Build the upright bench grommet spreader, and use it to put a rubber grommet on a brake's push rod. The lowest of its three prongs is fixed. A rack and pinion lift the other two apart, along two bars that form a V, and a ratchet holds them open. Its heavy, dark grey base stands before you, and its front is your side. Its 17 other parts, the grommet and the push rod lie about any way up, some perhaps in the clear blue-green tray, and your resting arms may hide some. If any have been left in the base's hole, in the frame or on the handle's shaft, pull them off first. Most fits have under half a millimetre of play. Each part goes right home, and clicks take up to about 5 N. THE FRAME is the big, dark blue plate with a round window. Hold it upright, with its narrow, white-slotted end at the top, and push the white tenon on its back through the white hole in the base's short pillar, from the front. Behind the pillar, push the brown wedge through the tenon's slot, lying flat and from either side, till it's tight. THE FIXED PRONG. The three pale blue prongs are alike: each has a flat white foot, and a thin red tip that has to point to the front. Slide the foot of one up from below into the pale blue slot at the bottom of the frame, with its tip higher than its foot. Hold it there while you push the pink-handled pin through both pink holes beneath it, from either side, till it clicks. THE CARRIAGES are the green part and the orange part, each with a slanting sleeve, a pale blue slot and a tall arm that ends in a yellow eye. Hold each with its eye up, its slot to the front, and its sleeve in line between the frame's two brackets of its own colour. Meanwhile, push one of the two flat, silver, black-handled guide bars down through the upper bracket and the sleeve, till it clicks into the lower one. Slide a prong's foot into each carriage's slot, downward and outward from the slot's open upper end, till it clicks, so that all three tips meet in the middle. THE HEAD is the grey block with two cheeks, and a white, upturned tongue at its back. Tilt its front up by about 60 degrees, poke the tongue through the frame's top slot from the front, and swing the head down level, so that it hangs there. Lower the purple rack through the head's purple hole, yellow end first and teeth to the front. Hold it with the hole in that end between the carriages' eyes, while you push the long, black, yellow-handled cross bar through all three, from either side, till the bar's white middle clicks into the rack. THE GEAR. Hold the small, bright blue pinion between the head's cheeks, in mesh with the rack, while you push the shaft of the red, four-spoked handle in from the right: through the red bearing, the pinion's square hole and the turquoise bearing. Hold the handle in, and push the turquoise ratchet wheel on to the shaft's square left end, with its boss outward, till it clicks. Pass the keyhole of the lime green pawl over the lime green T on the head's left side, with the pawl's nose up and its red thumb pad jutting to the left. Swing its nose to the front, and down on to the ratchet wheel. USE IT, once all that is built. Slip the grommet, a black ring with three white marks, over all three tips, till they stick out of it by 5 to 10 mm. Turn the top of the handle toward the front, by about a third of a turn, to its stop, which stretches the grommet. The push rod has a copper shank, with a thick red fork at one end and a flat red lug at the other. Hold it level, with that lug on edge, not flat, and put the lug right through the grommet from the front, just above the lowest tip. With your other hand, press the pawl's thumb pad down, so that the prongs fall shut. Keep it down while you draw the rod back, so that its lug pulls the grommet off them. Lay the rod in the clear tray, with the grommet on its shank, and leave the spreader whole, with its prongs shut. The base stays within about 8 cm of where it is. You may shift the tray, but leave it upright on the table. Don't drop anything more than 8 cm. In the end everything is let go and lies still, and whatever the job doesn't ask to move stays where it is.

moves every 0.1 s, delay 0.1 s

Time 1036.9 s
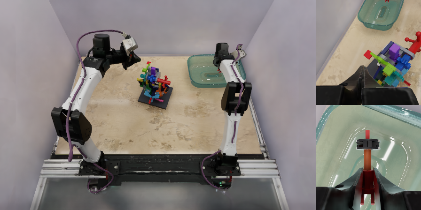C561 R610717437566560546544518412020 L481661401584530544540519410000

R506520533508493501490
R504517527508494501490
R503513522508494502490
R503512520508495502490
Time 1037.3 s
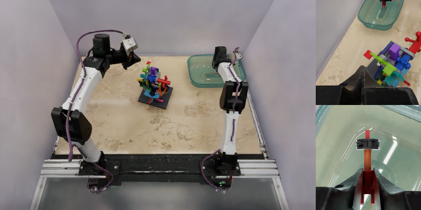C561 R611726442565559549547519414020 L481661401584530544540519410000

R504513516506495502490
R504520511504496502490
R504523508502496502490
R503523506502496503490
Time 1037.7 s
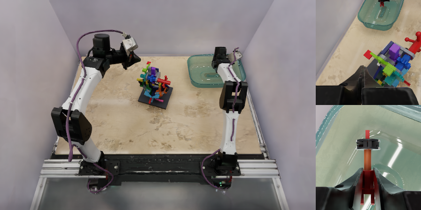C561 R611727445564556552548523416020 L481661401584530544540519410000

R503520507502496503490
R503518506502497503490
R503516507503497502490
R503516506502497502490
